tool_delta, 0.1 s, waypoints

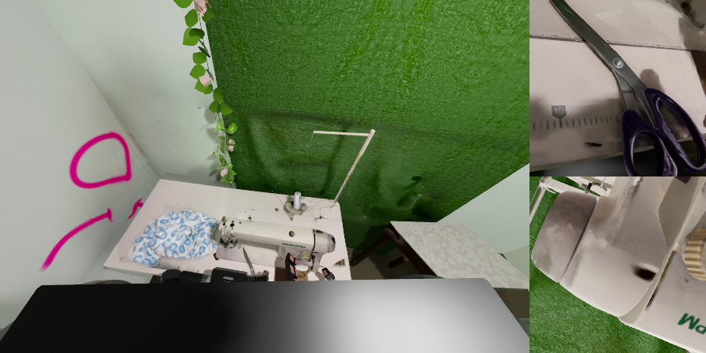R 231 857 214, -5 85 52, -74 -38 55, 100, tips -32 88 165, 22 192 212, 21 220 190, 21 238 158. L -87 908 126, 40 68 -61, -81 -5 -59, 88, tips -26 -96 160, 3 -188 192, -3 -212 168, -4 -229 137. Base. Camera 972, 0 76 65, 100 0 0

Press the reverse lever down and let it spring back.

R506496484500500500499t500500500i500500500m499500500r501500500 L500500500500500501499t501499499i500500500m501499500r500500500 B500500500
